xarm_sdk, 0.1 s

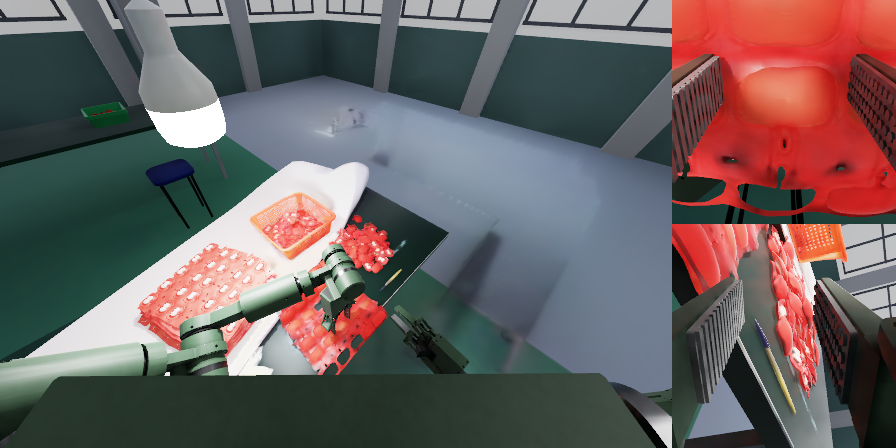R 423 -210 52, 81 58 -11, 26 -19 95, 35. L 410 -22 19, -6 -6 -100, 72 -69 0, 60. Base. Camera 108 0 781, 71 -1 -70, -1 -100 1
right.set_servo_cartesian([422.6, -210.3, 52.5, 96.3, -17.3, 123.6])
right.set_gripper_position(351)
left.set_servo_cartesian([409.8, -22.3, 19.5, 180.0, 4.8, 46.2])
left.set_gripper_position(601)
base.move(0.0, 0.0, 0.0)

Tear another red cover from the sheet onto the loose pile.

right.set_servo_cartesian([387.2, -181.7, 32.2, 92.8, -7.9, 128.7])
right.set_gripper_position(350)
left.set_servo_cartesian([409.8, -22.5, 19.5, 180.0, 4.8, 46.2])
left.set_gripper_position(563)
